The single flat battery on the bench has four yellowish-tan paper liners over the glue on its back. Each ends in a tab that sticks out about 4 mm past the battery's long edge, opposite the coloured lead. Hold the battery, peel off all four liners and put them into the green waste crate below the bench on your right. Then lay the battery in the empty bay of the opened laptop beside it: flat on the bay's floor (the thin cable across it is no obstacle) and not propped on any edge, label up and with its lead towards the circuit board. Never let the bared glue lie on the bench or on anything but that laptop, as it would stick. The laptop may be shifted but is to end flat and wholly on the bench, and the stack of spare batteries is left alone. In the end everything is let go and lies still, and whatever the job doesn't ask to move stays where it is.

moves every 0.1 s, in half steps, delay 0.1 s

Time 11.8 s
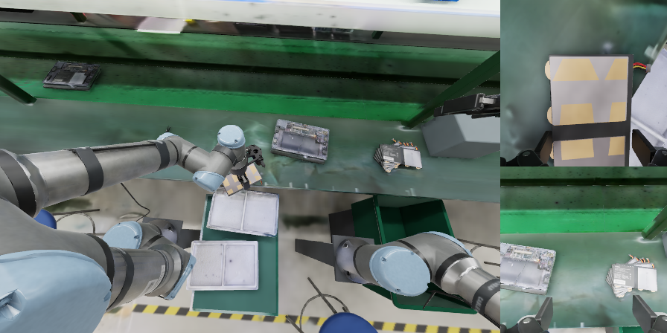C569 R627588319505589545600499492088 L493686306505599490545489411088

L495468474551500526460
L493482464565500532490
L493490458573500536463
L492494454579500537477
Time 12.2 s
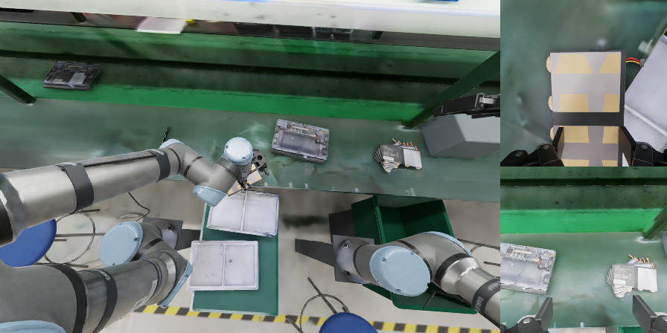C569 R627588319505589545600499492088 L492682304497600504545505411064

L492496452581500539491
L492496450583500539492
L494496450583500539500
L494496450583502539500
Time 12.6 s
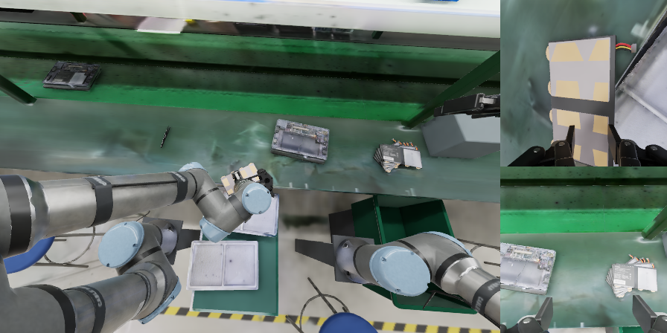C569 R627588319505589545600499492088 L491682298478589539540545420041

L496496450583502539500
L496494450583504539500
L499494462563504530500
L503494474545504520500
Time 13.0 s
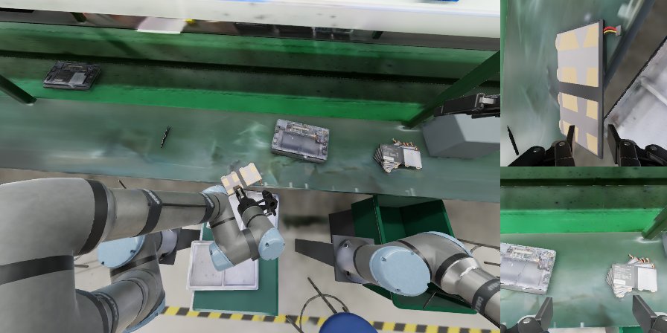C569 R627588319505589545600499492088 L489682292464566566530575441040

L505496484526504511500
L504498492514502504500
L502500496506500502500
L502500498
